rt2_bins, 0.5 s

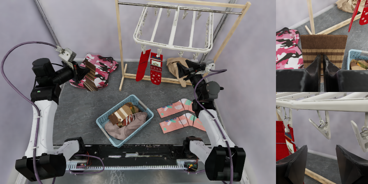R 344 -244 380, 85 37 38, 40 -92 0, 49. L 308 232 365, 77 -62 -15, -63 -78 0, 3. Camera -193 1 891, 57 -2 -82, -1 -100 2

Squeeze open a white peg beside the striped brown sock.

0 128 128 128 128 128 128 106 126 88 127 122 123 116 254
